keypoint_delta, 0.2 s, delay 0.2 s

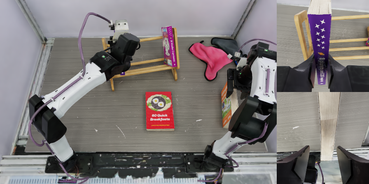R 403 803 430, -2 99 12, 99 3 -12, 56. L -85 678 576, -12 43 90, 99 3 12, 20. Camera 966, -1 87 49, 100 2 0

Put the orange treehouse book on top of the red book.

R505497505504501508513496506 L500500500478500497518501502
